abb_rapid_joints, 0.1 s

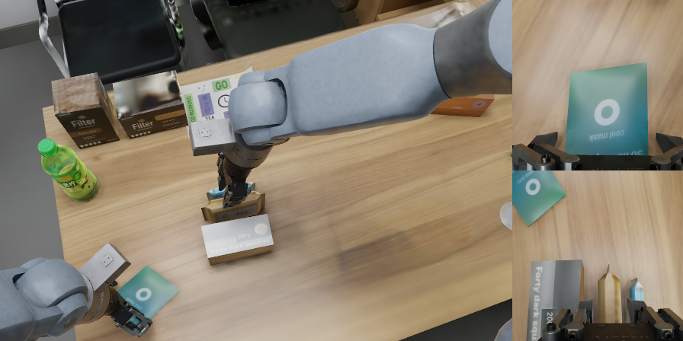R joints -115 -78 68 98 93 -27 -25, 446 15 108, 2 24 -97, 100 -8 0, 36. L joints 108 53 -34 -123 -92 17 1, 324 236 7, 8 -15 -99, -87 -49 0, 103. Camera 119 51 899, 41 -13 -90, -30 -96 0
T_ROB_R: MoveAbsJ [-115.4,-78.2,68.0,97.8,93.5,-27.2,-24.5], vmax, fine, tool0;
T_ROB_R: g_MoveTo 36.0;
T_ROB_L: MoveAbsJ [107.8,52.5,-34.3,-123.0,-92.3,17.5,1.5], vmax, fine, tool0;
T_ROB_L: g_MoveTo 103.0;

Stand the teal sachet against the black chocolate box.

T_ROB_R: MoveAbsJ [-114.4,-77.9,68.2,98.1,93.7,-27.5,-25.1], vmax, fine, tool0;
T_ROB_R: g_MoveTo 36.8;
T_ROB_L: g_MoveTo 103.2;
